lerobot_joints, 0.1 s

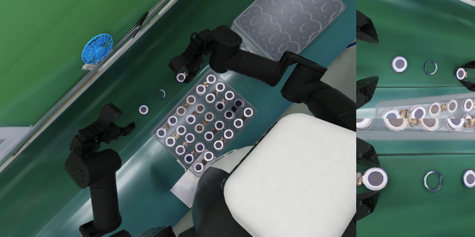R joints -36 -22 51 -83 26 25 77, 436 -43 -14, -8 37 -93, 97 22 1, 42. L joints 6 41 -5 -124 -24 49 -78, 369 251 64, 18 -43 -88, -92 -38 0, 59. Camera 225 85 877, 5 -3 -100, -47 -88 0
{"right_j1.pos": -36.1, "right_j2.pos": -22.1, "right_j3.pos": 50.7, "right_j4.pos": -82.6, "right_j5.pos": 26.5, "right_j6.pos": 25.4, "right_j7.pos": 76.9, "right_grip.pos": 45, "left_j1.pos": 5.8, "left_j2.pos": 40.7, "left_j3.pos": -4.5, "left_j4.pos": -123.7, "left_j5.pos": -23.5, "left_j6.pos": 49.1, "left_j7.pos": -78.4, "left_grip.pos": 64}

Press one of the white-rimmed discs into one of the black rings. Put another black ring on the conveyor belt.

{"right_j1.pos": -35.9, "right_j2.pos": -22.1, "right_j3.pos": 50.6, "right_j4.pos": -82.9, "right_j5.pos": 26.5, "right_j6.pos": 25.9, "right_j7.pos": 76.8, "right_grip.pos": 59, "left_j1.pos": 5.8, "left_j2.pos": 40.7, "left_j3.pos": -4.5, "left_j4.pos": -123.7, "left_j5.pos": -23.5, "left_j6.pos": 49.1, "left_j7.pos": -78.4, "left_grip.pos": 64}
